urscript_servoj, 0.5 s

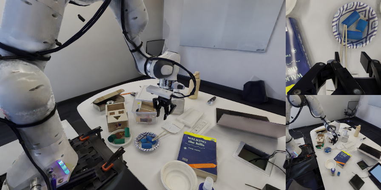R joints -1 28 -7 -123 1 139 -14, 505 -86 191, -21 -1 -98, -7 100 0, 43. Camera -11 -470 647, 62 64 -45, 71 -71 -2
servoj([-0.0237, 0.4865, -0.1293, -2.1435, 0.0186, 2.4275, -0.2490])
rq_move(130)

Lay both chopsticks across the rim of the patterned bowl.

servoj([-0.0227, 0.6840, -0.1079, -1.9896, 0.0351, 2.4415, -0.2384])
rq_move(128)
